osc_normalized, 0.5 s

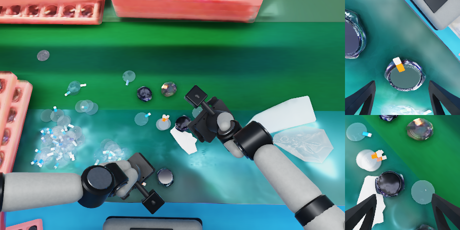R 500 -173 70, 39 47 -79, 76 -65 -1, 67. L 330 1 33, 1 0 -100, -69 73 -1, 65. Camera 257 -121 794, 32 2 -95, 1 -100 -2

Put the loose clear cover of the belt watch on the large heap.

[0.147, 0.106, 0.001, 0.002, -0.005, -0.070, -0.53, 0.012, -0.088, 0.046, -0.005, 0.000, 0.002, 0.47]
